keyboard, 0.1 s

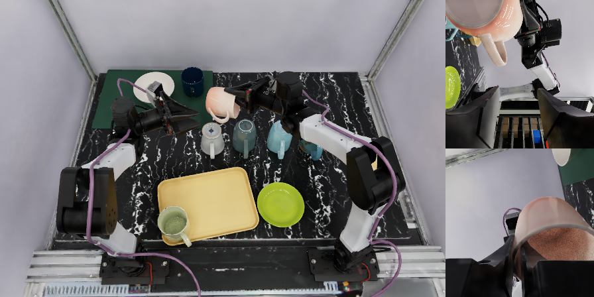R 21 694 606, -78 19 60, 3 96 -27, 8. L -78 692 508, 93 0 37, 0 -100 1, 47. Camera 958, 0 86 51, 100 0 0

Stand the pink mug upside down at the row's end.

R> x8
